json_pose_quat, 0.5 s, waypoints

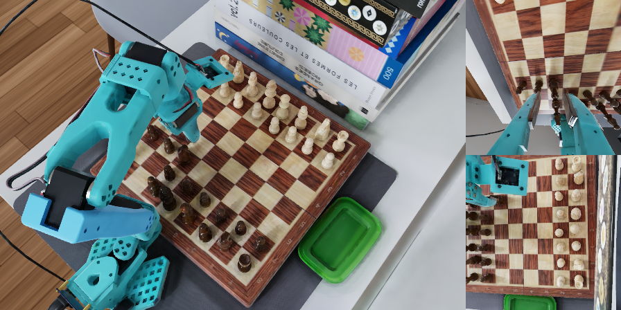R 155 50 90, 14 5 -99, -6 -100 -5, 22. Camera -4 -174 548, 33 30 -89, 66 -75 -1
{"arm": {"position": [0.155, 0.050, 0.090], "rotation": [0.025, -0.997, 0.031, -0.070], "gripper": 0.022}}

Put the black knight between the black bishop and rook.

{"arm": {"position": [0.135, 0.041, 0.081], "rotation": [0.019, -0.989, 0.140, -0.042]}}
